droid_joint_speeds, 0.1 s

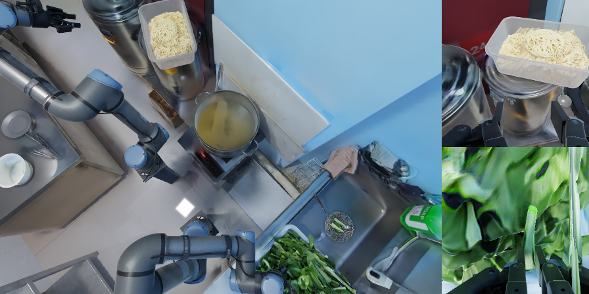R joints -132 -70 -132 -53 83 47, 172 -629 339, 10 -27 -96, -99 1 -11, 12. L joints 14 -109 -51 -138 41 124, 199 826 656, 81 -11 -58, -14 -99 0, 50. Camera 182 -223 1510, 16 19 -97, 77 -64 0

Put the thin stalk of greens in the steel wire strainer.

[0.43, -0.34, 0.41, -0.22, -0.02, 0.29, 0.86, 0.00, 0.00, 0.00, 0.00, 0.00, 0.00, 0.43]
